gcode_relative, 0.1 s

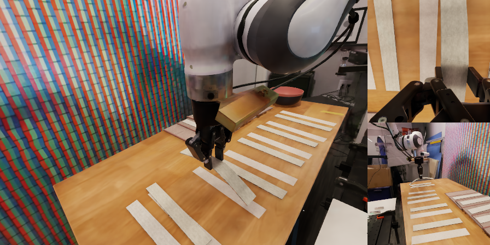R 422 408 123, 2 -7 -100, 0 100 -7, 33. Camera 187 673 396, 71 -56 -43, -65 -76 -9

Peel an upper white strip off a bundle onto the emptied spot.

G91 G1 X-0.1 Y0.3 Z-13.5 A0.0 B0.0 C0.0 S0.0
